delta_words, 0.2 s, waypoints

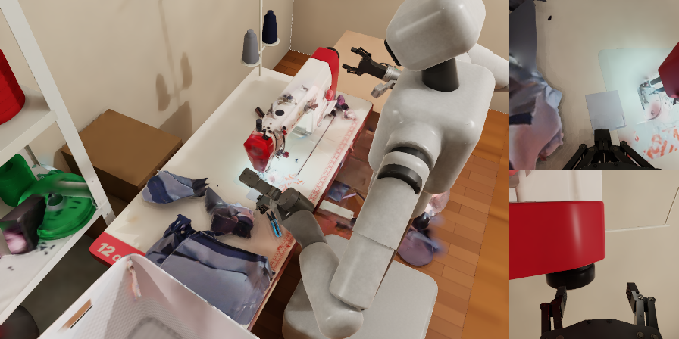R 344 885 1308, -92 -26 30, 23 -97 -12, 71. L 12 1050 791, -36 70 62, 58 -35 73, 0. Camera 1080, 0 75 66, 100 1 0

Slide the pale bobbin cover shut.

R right 0 tipaway 0 open 1 L left 11 down 16 away 4 ccw 1
